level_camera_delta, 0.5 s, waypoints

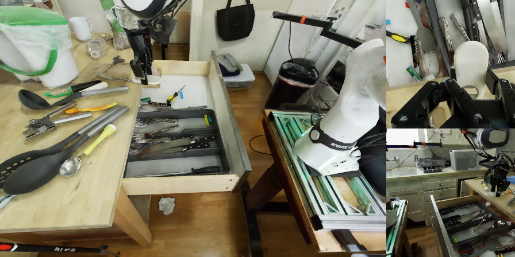R -144 336 527, 2 100 2, -13 3 -99, 48. Camera 419, 4 75 66, 100 -5 0

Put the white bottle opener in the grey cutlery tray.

R665533529498483501459
